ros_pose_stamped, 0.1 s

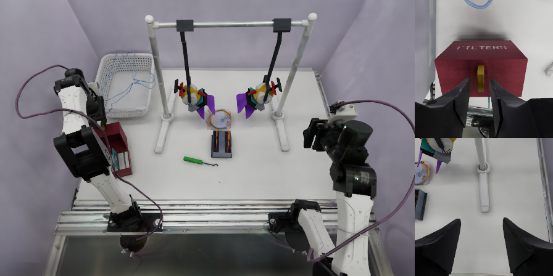R 224 -312 296, 91 1 -42, 1 -100 0, 57. L 346 452 155, 24 7 -97, 27 -96 0, 28. Camera -177 35 956, 50 0 -87, 0 -100 0
right_pose: {position: {x: 0.2236, y: -0.3124, z: 0.2961}, orientation: {x: -0.842, y: -0.006, z: -0.539, w: 0.004}}
right_gripper: {position: 0.0570}
left_pose: {position: {x: 0.3462, y: 0.4522, z: 0.1551}, orientation: {x: -0.983, y: -0.137, z: -0.123, w: 0.019}}
left_gripper: {position: 0.0278}

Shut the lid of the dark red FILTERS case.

right_gripper: {position: 0.0562}
left_pose: {position: {x: 0.3514, y: 0.4524, z: 0.1472}, orientation: {x: -0.983, y: -0.137, z: -0.123, w: 0.018}}
left_gripper: {position: 0.0280}
